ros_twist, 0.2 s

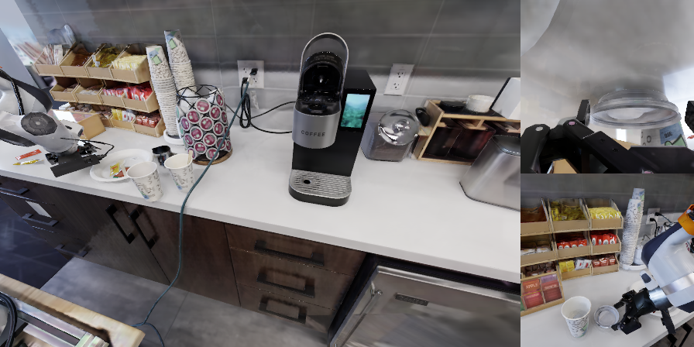R 527 383 18, 39 59 -70, -84 55 0, 88. Camera 57 -590 495, 75 26 -61, 31 -95 -3

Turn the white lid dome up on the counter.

twist: {linear: {x: -0.003, y: 0.000, z: -0.001}, angular: {x: 0.00, y: 0.00, z: 0.00}}
gripper: {position: 0.088}
